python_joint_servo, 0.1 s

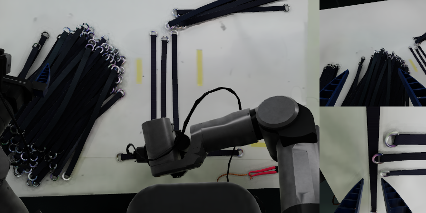R joints -67 -22 93 -98 124 -83 99, 214 -62 22, 0 -19 -98, 100 0 1, 35. L joints -6 14 33 -126 -137 -83 -63, 431 321 250, 78 -22 -59, -25 -97 2, 102. Camera 144 8 1172, 18 -1 -98, -4 -100 0
right.servo_j([-1.170, -0.377, 1.624, -1.708, 2.158, -1.457, 1.734])
right.gripper.move(0.035)
left.servo_j([-0.106, 0.250, 0.571, -2.200, -2.383, -1.451, -1.106])
left.gripper.move(0.102)

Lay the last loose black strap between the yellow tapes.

right.servo_j([-1.170, -0.375, 1.626, -1.702, 2.160, -1.451, 1.731])
right.gripper.move(0.036)
